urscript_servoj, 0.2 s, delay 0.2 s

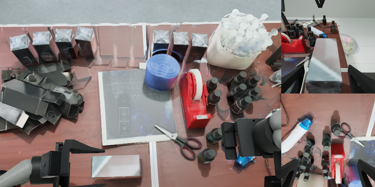R joints -5 74 -7 -141 -24 -51 -92, 312 -180 222, 1 0 -100, -1 100 0, 89. L joints -1 76 -42 -108 37 -40 -55, 279 124 168, 2 -99 -16, -100 -2 1, 66. Camera 228 63 745, 36 -5 -93, -3 -100 4
servoj([-0.0840, 1.2877, -0.1193, -2.4649, -0.4146, -0.8835, -1.5972]) # right
rq_move(3) # right
servoj([-0.0182, 1.3277, -0.7285, -1.8850, 0.6389, -0.6927, -0.9659]) # left
rq_move(68) # left

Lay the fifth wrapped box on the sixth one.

servoj([-0.1058, 1.6145, -0.7672, -2.0104, 0.8634, -0.7828, -1.0489]) # left
rq_move(0) # left
